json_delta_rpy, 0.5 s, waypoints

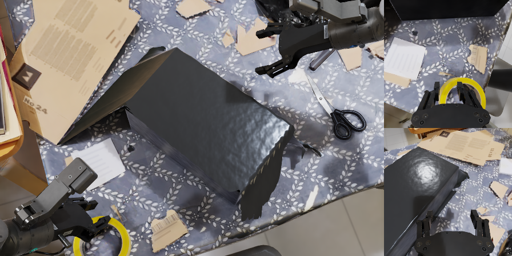R 535 -218 156, 29 76 -58, 93 -36 -1, 72. L 341 170 83, 15 -54 -83, -89 -44 13, 34. Camera 165 40 959, 31 -10 -95, -30 -95 0

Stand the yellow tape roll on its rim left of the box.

{"right": {"position": {"x": 0.0, "y": -0.5, "z": 0.2}, "rotation": {"roll": -0.1, "pitch": 0.0, "yaw": 0.0}, "grip": 1.00}, "left": {"position": {"x": -5.2, "y": 29.9, "z": -3.9}, "rotation": {"roll": 6.4, "pitch": -2.2, "yaw": -11.3}, "grip": 0.56}}
